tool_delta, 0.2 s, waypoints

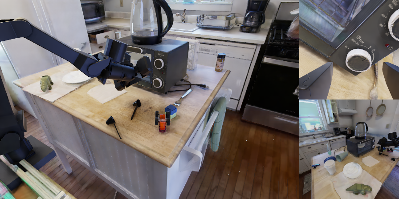R -32 303 640, 61 45 65, 74 -60 -29, 50. Camera 419, -1 55 84, 100 2 0

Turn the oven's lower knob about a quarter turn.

R473502500496501488499
